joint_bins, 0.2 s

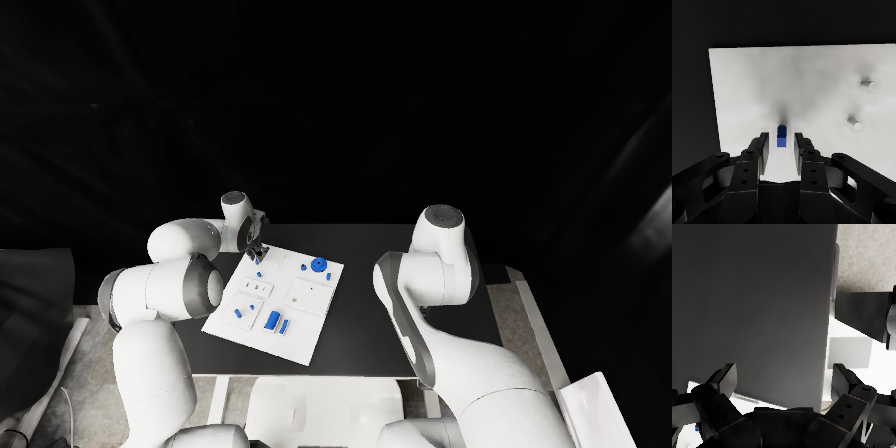R joints 0 -41 -1 -152 0 112 46, 334 -258 313, 0 0 -100, -100 3 0, 85. L joints 6 36 -8 -105 7 140 -29, 646 238 49, 0 0 -100, -37 -93 0, 24. Camera -62 -61 1132, 62 0 -79, -3 -100 -2

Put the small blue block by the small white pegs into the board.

128 128 128 128 128 128 128 255 128 130 128 128 128 129 128 72
